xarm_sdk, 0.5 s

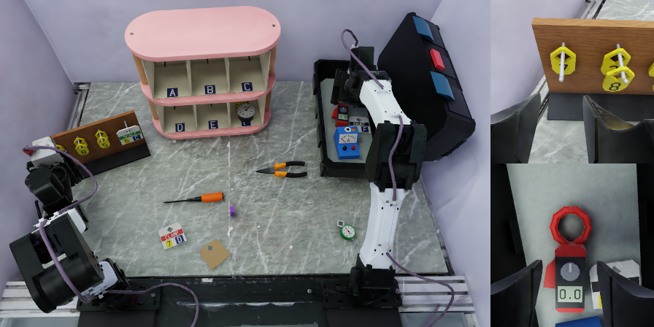R 567 -333 106, 62 -12 -78, -19 -98 0, 53. L 324 487 130, 90 39 -20, 40 -92 0, 41. Camera -185 13 961, 52 -3 -85, -2 -100 2
right.set_servo_cartesian([567.1, -333.3, 105.7, -179.9, -39.1, -10.8])
right.set_gripper_position(524)
left.set_servo_cartesian([324.3, 486.6, 130.4, 178.9, -78.3, 24.7])
left.set_gripper_position(398)

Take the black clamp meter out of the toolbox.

right.set_servo_cartesian([574.3, -335.5, 88.3, -179.7, -40.0, -11.4])
right.set_gripper_position(528)
left.set_servo_cartesian([324.5, 486.6, 130.5, 179.1, -78.4, 24.5])
left.set_gripper_position(408)
